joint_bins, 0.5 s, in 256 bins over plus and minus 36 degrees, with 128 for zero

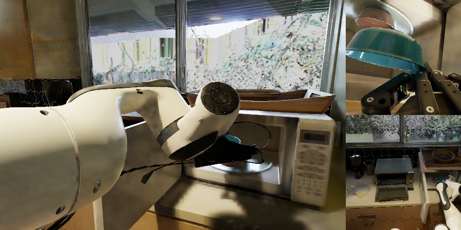R joints 77 -70 -92 -100 -24 146 -66, 660 -372 224, 79 35 -50, -48 86 -15, 5. Camera 35 -596 426, 86 48 -18, 49 -87 -1

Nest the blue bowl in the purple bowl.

187 114 109 191 127 124 118 0
